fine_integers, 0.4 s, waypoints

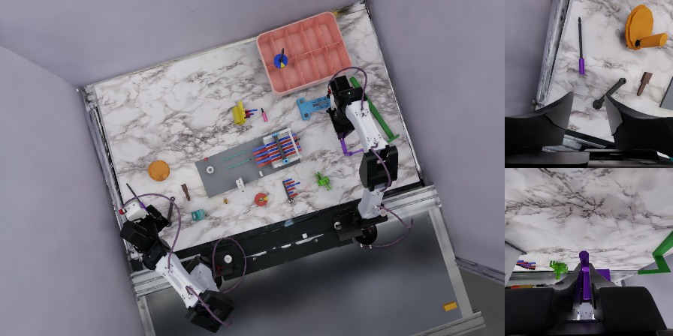R 324 -319 61, -20 1 -98, -1 -100 -1, 14. L 232 434 80, 61 19 -77, 32 -95 2, 59. Camera 228 49 1462, 5 -1 -100, -29 -96 0
32419,-31885,6082,-31127,195,3205,1378,23183,43416,8040,-28269,-4726,-10327,5941

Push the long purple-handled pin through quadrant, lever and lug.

32420,-31885,6092,-31128,195,3200,0,23671,45126,6339,-27624,-4759,-10977,6021
